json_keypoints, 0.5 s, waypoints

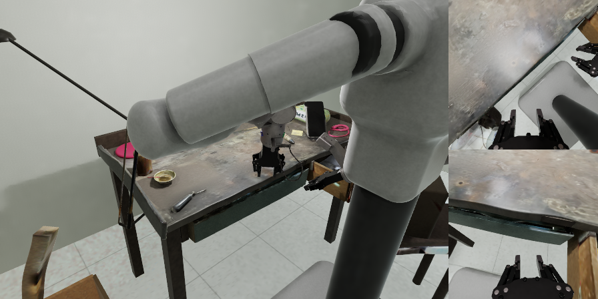R 259 -116 -50, 72 17 -67, 23 -97 0, 29. L 274 90 76, 25 -22 -94, -66 -75 0, 36. Camera -220 626 542, 70 -54 -48, -61 -79 0
{"right": {"points": [172.0, -136.6, 30.8, 253.0, -92.6, -49.8, 264.2, -140.3, -49.7]}, "left": {"points": [243.7, 116.7, 188.6, 255.4, 68.7, 75.6, 292.7, 111.0, 75.6]}}

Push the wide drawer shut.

{"done": true}
